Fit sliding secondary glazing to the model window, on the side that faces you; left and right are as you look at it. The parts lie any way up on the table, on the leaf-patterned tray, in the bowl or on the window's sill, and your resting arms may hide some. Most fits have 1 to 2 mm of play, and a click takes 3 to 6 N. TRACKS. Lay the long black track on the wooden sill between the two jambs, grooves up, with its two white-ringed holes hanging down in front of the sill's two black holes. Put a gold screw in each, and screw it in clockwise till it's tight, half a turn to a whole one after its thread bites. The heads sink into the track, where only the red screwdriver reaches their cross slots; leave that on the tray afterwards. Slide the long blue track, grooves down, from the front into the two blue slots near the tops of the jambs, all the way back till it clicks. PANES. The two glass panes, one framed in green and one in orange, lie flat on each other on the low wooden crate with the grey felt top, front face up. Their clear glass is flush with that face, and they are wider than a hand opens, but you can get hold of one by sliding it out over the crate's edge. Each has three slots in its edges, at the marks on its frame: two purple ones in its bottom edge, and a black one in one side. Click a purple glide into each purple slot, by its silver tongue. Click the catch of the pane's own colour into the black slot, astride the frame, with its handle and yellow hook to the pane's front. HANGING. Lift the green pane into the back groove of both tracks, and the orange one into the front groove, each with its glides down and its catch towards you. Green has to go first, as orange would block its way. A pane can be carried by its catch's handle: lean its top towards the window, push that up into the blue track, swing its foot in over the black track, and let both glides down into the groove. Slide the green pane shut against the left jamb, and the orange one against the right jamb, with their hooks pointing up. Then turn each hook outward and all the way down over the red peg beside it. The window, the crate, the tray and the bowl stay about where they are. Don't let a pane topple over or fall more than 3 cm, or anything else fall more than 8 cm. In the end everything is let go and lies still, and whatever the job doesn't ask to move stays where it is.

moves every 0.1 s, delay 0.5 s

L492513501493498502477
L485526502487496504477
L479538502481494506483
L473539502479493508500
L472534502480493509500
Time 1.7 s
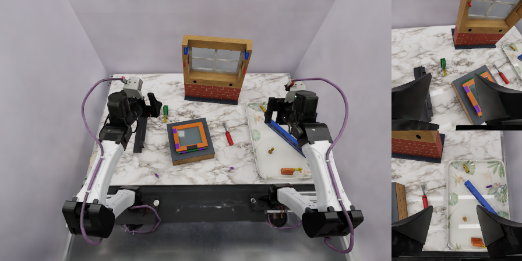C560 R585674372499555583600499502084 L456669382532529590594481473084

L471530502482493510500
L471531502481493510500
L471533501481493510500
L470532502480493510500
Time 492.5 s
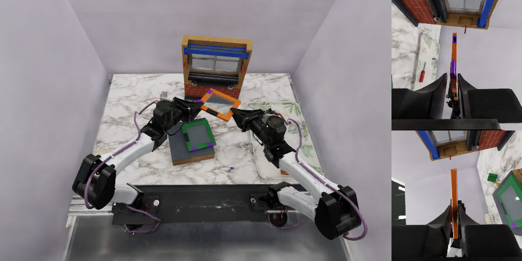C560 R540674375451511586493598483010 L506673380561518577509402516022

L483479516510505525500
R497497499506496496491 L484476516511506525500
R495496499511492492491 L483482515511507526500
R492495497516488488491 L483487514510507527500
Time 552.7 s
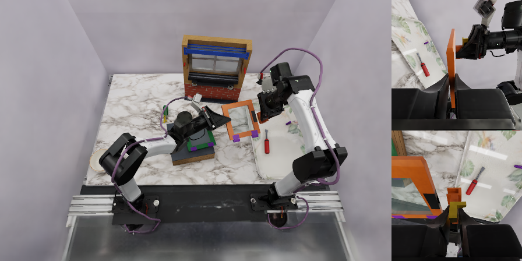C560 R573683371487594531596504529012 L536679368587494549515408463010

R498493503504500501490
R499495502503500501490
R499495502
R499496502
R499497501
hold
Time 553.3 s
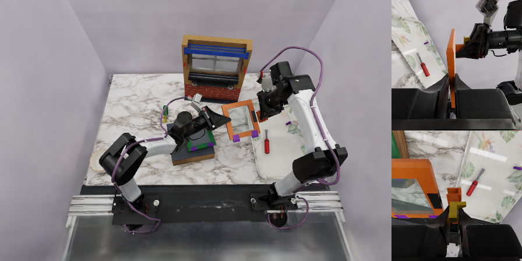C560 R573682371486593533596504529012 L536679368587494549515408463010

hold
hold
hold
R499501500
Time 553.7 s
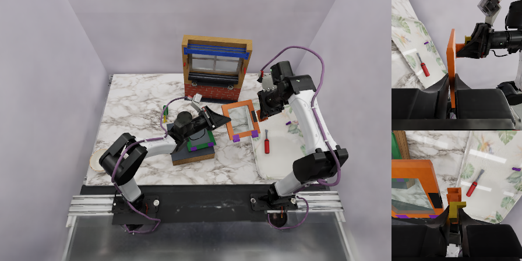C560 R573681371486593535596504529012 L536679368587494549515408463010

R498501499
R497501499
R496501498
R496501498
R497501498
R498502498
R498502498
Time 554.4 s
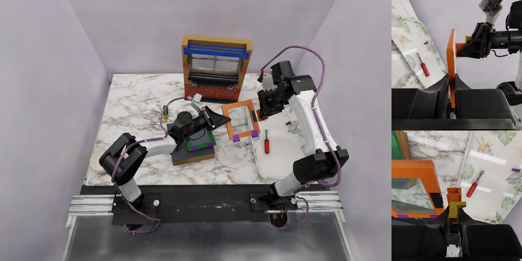C560 R572680372485592536596504529012 L536679368587494549515408463010

R499502498
R501502498
R502503498
R503503498
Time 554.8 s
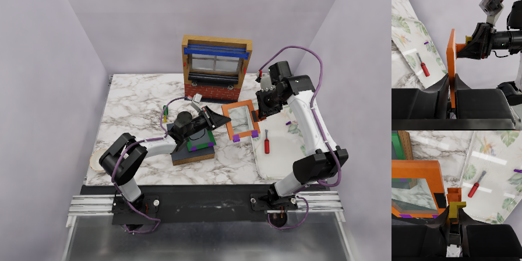C560 R570680371484592535595505530012 L536679368587494549515408463010

R503503498
R502503498
R502503499
R502503499
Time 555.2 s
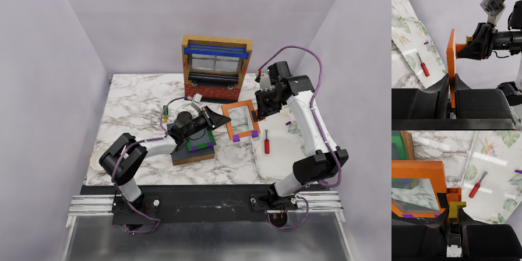C560 R569680371484592536595505530012 L536679368587494549515408463010

R501502499
R501502500
hold
hold
hold
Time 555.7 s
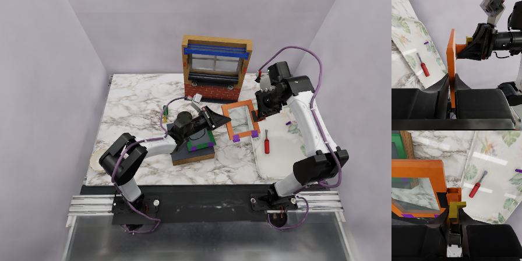C560 R570680371484592536595505529012 L536679368587494549515408463010

R499500500
hold
R498500499
R497500499
R497500499
R497500499
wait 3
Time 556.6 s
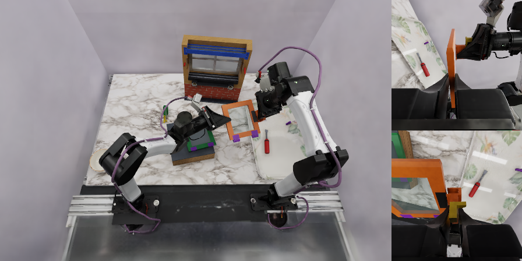C560 R570681371485592535596505529012 L536679368587494549515408463010

hold
hold
hold
hold
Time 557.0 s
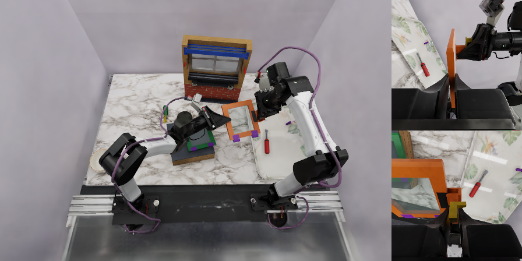C560 R569681370485592535596505529012 L536679368587494549515408463010

R499499500
R498499500
R497499499
R498499500
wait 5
R497499499
R495499499
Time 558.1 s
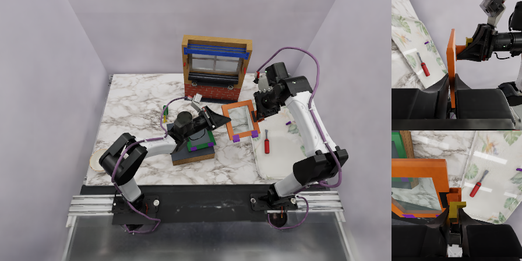C560 R568681370485592535596504529012 L536679368587495549515408463010

R493499498
R492499498
R492499498
R490499497
R490499497
R491499497
R490499496 L500498501
R488499496 L500498501
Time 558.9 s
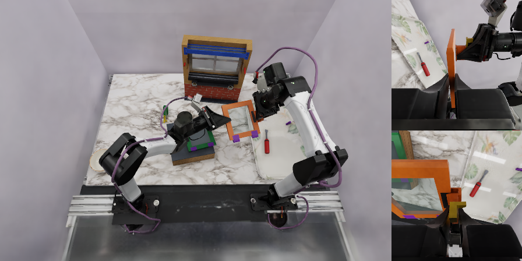C560 R567681370487593535596503529012 L536679368587495549515408464010

R488499496499499503490 L500498501
R488498496499499504490 L500498500
R490499496499499504490
R491499496499499504490 L500498500
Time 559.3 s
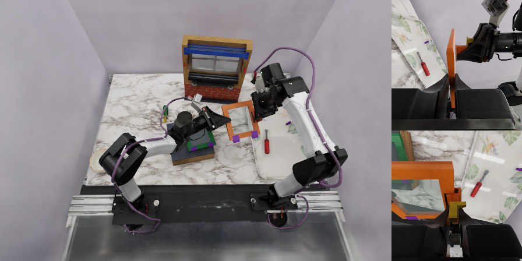C560 R566681370488592536596501528012 L536679368587495549515408464010

R491499496499498504490
R491499496499498504490
R491499497499498504490
R492499497499498503490
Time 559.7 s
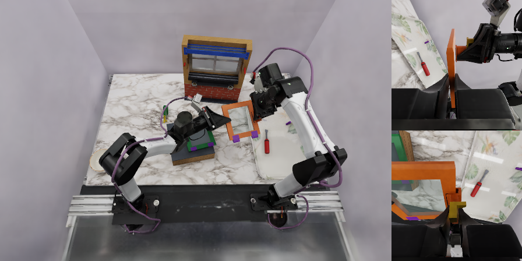C560 R566681370489592537596500527012 L536679368587495549515408464010

R495500498499499502490
R496500498
R496500498499498502490
R496500497499495501490
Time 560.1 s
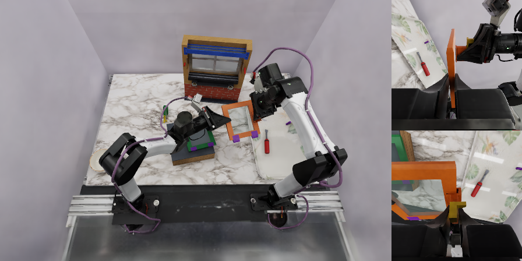C560 R565680370488592537596501527012 L536679368587495549515408464010

R495500497499493500490
R496500497499495500490
R497500498499496501490
R496500498499499502490
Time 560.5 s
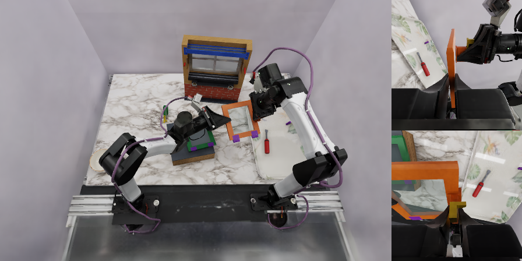C560 R564680370488592537596502527012 L536679368587495549515408463010

R496500498498501503490
R496500498498503503490
R496500499498503504490
R496500498498500503490
R495500497499496501490
R495500497499496501490
R495500497499497501490
R496500498499497501490
R496500498499497501490
R495500498499497501490
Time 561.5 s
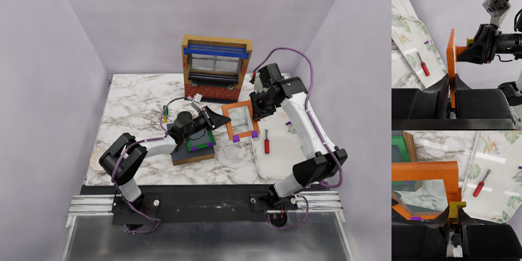C560 R564680369488592537597502526012 L536679368587495549515408463010

R495500498499497501490
R496500498499497501490
R496500498499497501490
R499500499499499501490
R502500500500501500490
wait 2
L490500495501499500523
L482501490501499500523
L481503489500500500521
R508500503501503497490 L478517489497500504500
R514501505501504494490 L480524491495500505500
R516502506501505493490 L479526490495500506500
R514502505501504493490 L482527489495501506500
R513502505502504494490 L485528490495502506500
R512501505502503495490 L488528491494502506500
